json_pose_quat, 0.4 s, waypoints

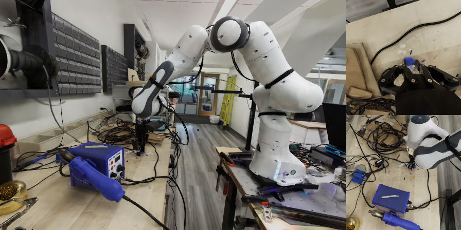R 595 -128 12, 0 1 -100, 27 96 1, 37. Camera 417 566 361, 2 -98 -19, -100 -3 5
{"arm": {"position": [0.595, -0.128, 0.012], "rotation": [0.002, 0.135, 0.991, 0.005], "gripper": 0.037}}

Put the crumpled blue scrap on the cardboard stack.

{"arm": {"position": [0.597, -0.128, 0.012], "rotation": [-0.002, 0.134, 0.991, 0.005], "gripper": 0.000}}
